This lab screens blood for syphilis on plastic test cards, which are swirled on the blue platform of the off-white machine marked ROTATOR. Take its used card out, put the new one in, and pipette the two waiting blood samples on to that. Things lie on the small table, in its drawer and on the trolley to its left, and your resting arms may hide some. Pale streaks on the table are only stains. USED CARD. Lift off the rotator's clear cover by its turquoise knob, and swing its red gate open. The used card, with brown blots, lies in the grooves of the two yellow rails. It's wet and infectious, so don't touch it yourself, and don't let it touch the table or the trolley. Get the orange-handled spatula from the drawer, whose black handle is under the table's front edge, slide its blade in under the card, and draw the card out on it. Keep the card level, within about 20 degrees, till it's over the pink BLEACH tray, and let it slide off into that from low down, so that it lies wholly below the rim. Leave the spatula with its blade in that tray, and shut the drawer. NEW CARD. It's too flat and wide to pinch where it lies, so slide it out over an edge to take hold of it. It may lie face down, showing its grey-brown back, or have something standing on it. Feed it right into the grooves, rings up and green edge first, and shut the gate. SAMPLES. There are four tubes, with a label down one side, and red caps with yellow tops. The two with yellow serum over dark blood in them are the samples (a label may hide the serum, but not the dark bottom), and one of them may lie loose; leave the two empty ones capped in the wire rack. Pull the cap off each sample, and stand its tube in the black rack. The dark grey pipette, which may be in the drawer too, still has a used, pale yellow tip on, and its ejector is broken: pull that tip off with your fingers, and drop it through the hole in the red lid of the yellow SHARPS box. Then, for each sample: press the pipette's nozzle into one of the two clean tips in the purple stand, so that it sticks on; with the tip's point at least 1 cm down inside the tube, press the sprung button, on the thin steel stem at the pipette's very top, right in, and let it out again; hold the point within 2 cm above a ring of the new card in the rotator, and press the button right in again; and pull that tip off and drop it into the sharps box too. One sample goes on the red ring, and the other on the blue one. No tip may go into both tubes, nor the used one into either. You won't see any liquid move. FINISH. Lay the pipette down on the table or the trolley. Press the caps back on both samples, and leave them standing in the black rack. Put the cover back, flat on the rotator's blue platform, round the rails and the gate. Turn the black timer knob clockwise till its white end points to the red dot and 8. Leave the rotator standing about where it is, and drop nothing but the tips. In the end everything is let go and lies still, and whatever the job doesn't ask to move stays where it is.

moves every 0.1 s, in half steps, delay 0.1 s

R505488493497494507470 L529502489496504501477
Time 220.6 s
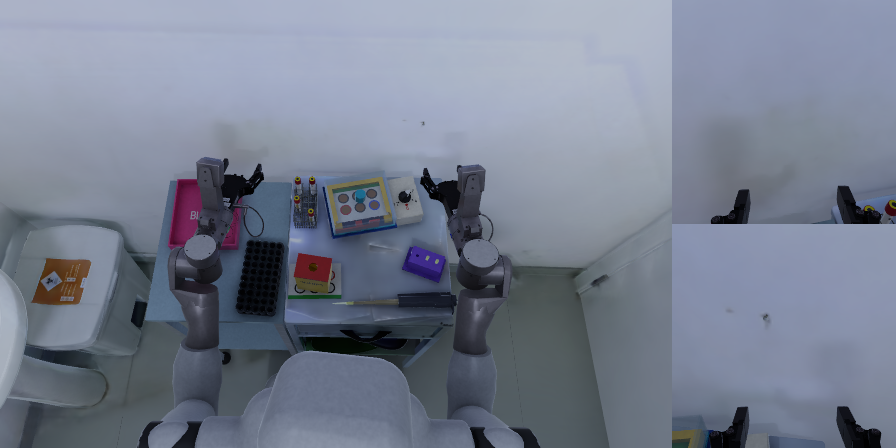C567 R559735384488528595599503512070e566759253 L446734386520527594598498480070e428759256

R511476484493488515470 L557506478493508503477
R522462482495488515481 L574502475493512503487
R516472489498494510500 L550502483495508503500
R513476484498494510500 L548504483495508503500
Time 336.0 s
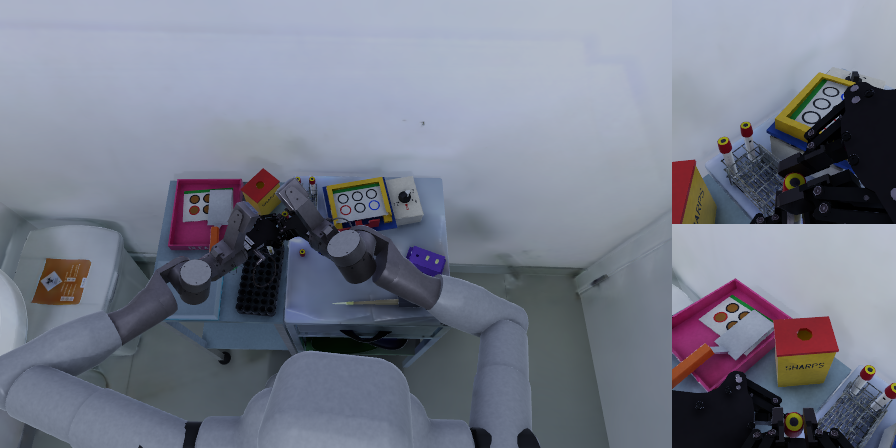C567 R469745361443558559572500570015e577729294 L472753361568534565569500428011e373700266

R500458502e501478515
R496452501e503472519 L496506501
R503494484 L493508472
R511538465 L495510438
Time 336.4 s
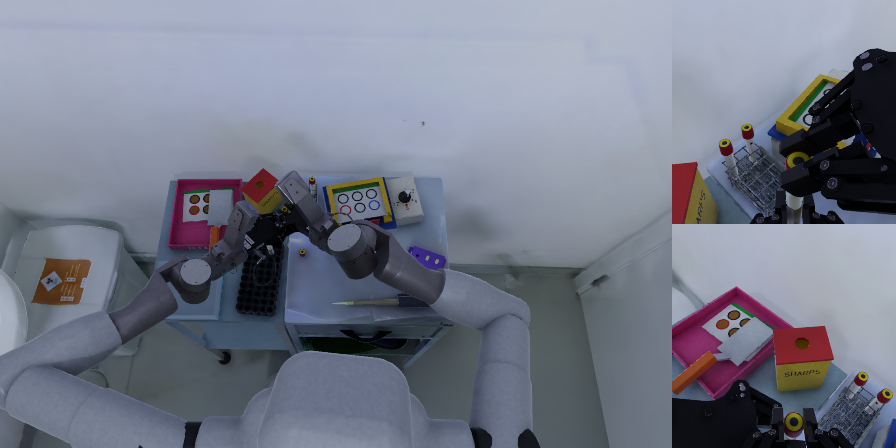C567 R469739360443557559572500570015e578727296 L472753361567533566570500428011e373700265

R512562458 L498512426
R512562458 L487514430
R514562456 L474514434
R514562456 L469514437
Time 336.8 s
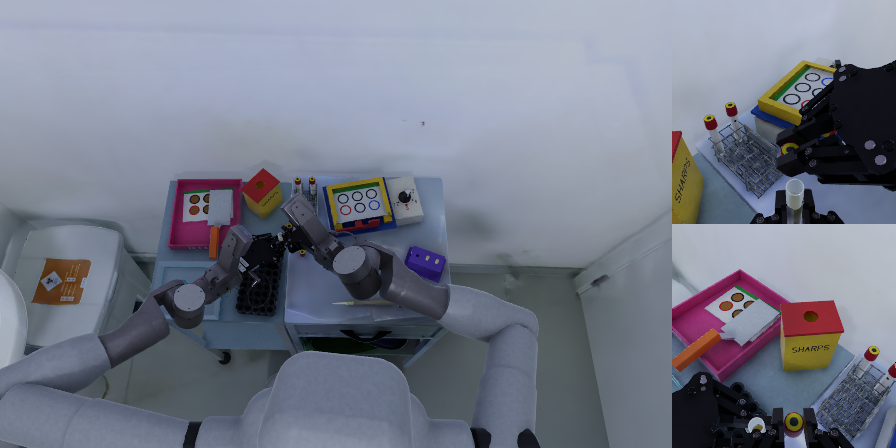C567 R472749353443557560572499570015e583730291 L469755348567533566570501428011e370697256

R511560455 L464518440
R511562455 L460518442
R510562457 L457520447
R510564457 L476528467
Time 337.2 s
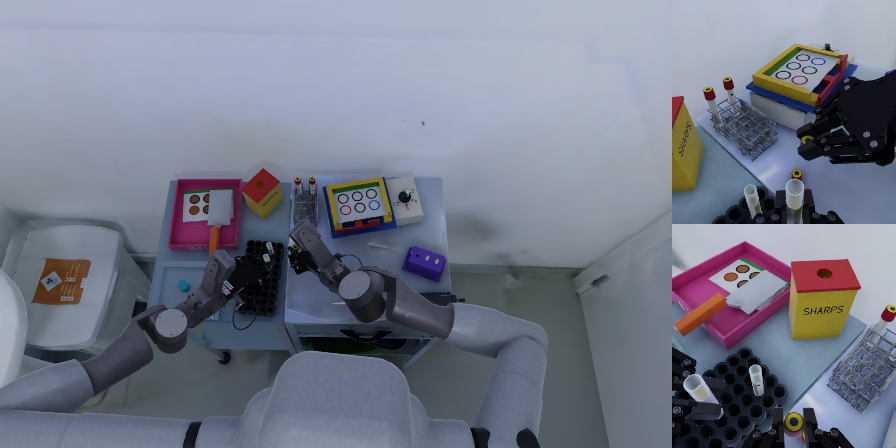C567 R474761345443557559572499570015e588734285 L461758337568533566570501428011e368693246

R508560459 L492536486
R505556460e508522467 L501534494
R503538474e505518474 L503524496
R501534484 L503512496
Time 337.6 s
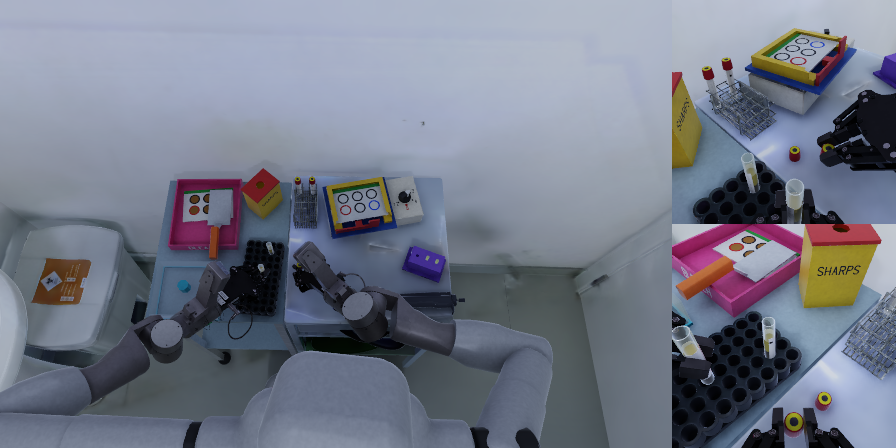C567 R476772338443557559572499570015e590738279 L458764334567534566570500428011e368693245

R501530494 L503504496
R501532496 L504500499
R500522498 L504500499
R500518498
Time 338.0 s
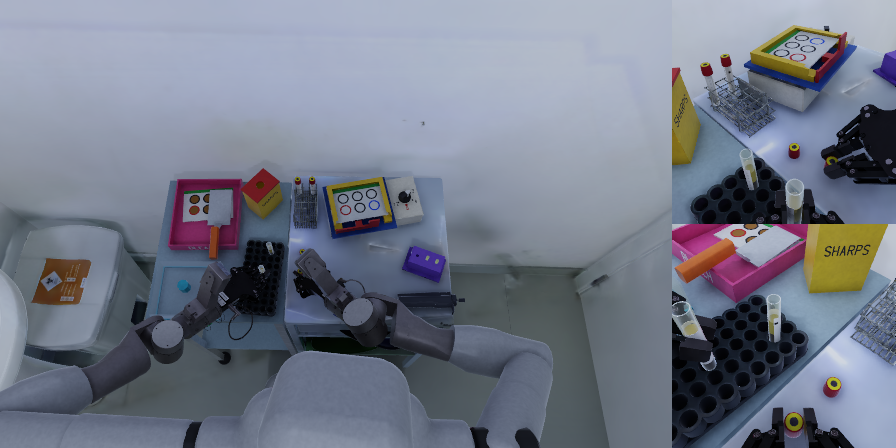C567 R476777337443557559572500570015e591739277 L459765334567534566570500428011e368693245

R498516500
R500518498
R498518498
R498518498
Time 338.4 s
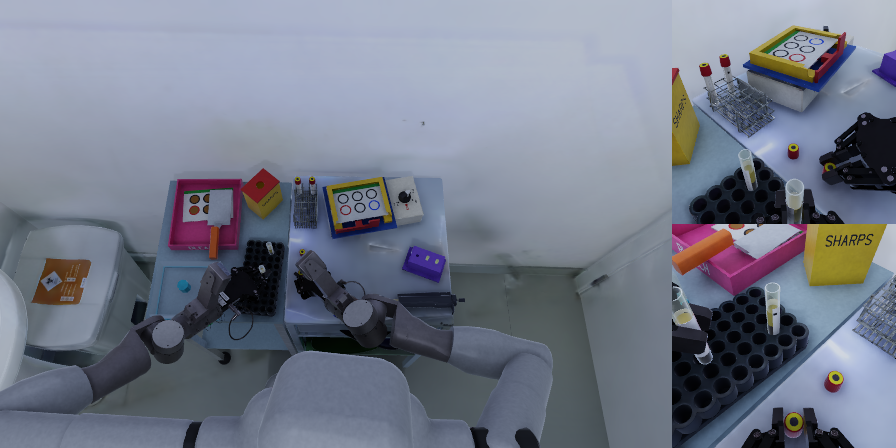C567 R476780337443557559572499570015e591739277 L459765334568534566570500428011e368693245

R498514498
R496506497
R496502499
hold
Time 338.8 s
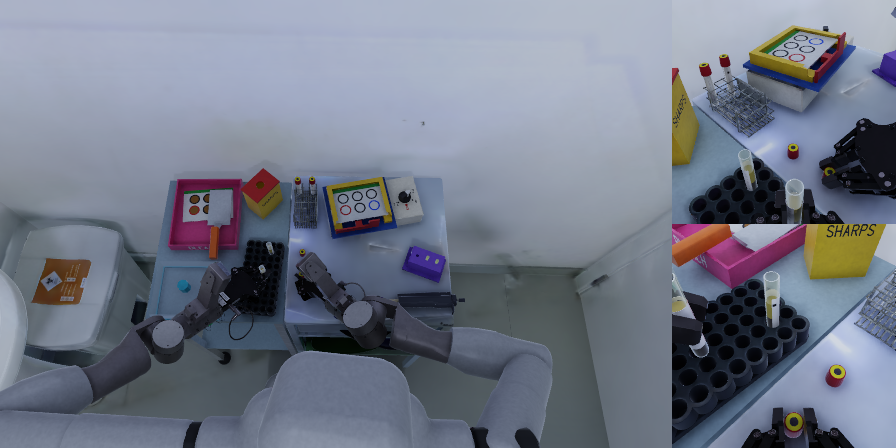C567 R476782337443557559572499570015e591740276 L459765334568534565570500428011e368693246

hold
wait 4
R500500500500500500516 L500508498
R500500500500500500516 L503514496
R500500500500500500513 L500520498
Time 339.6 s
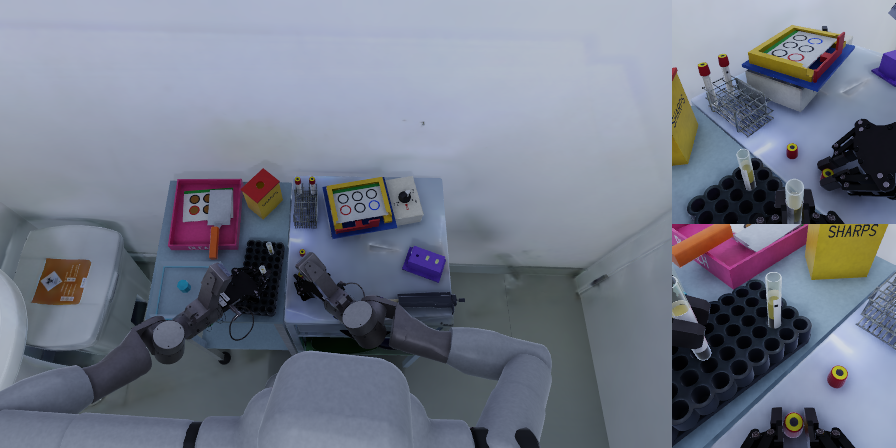C567 R476782337443557559572500570022e590740276 L459765334568534565570500428011e368694246

L500522500
L498524500
L498524500
R507472493502496498531 L498522500
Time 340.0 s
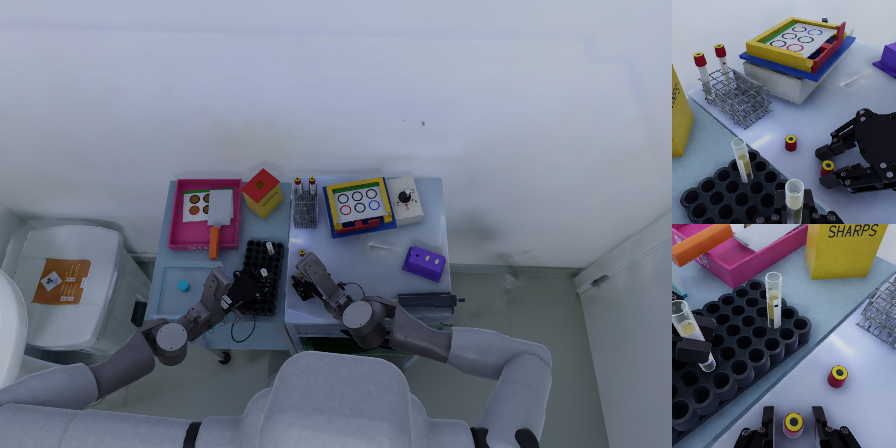C567 R476782337443557559572500570029e591740276 L459770334568533565569500428011e369696248

R516444489504494499531 L500520500
R518436493506494499519 L500516500
R523462494515484497500 L500508500
R530482493522474494500
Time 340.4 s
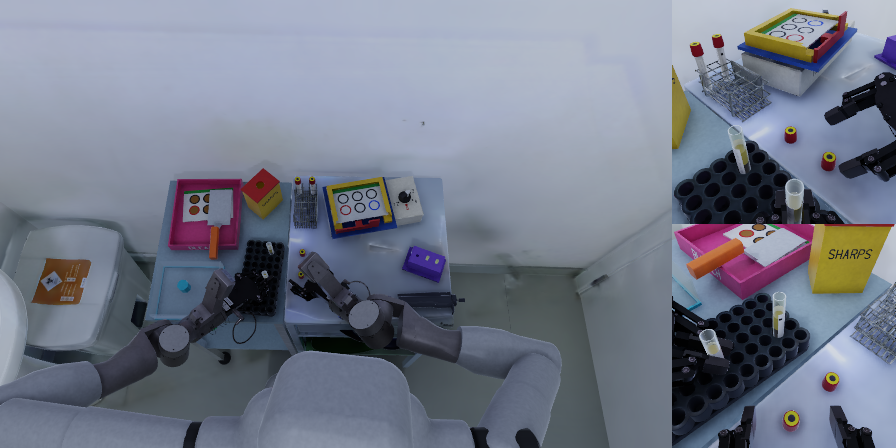C567 R478773335440555558567496574059e595736276 L459773334568534565569500428011e369697250

R540496495522470490500
R537492497522470492500
R537492499524472492500
R537494497524472490500
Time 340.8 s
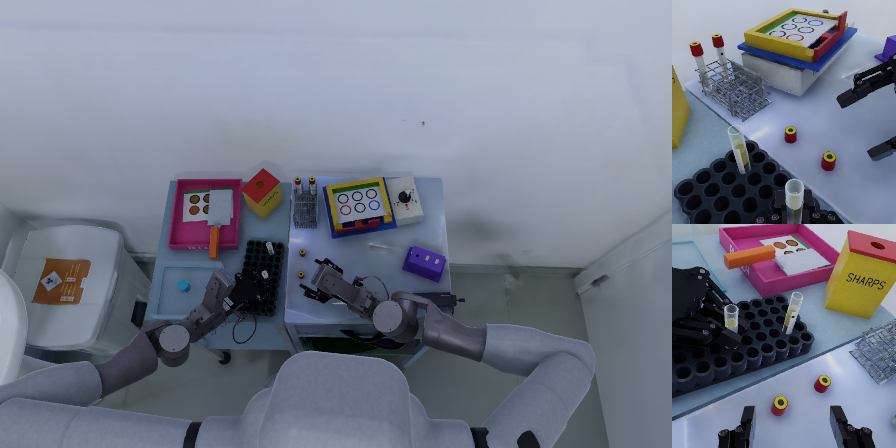C567 R484771333430549551549480585059e606726275 L459773334568534565569500428011e369697251

R537496497522470490500
R536494501520470490500
R538496503522472490500
R538494503522472492500e524474480
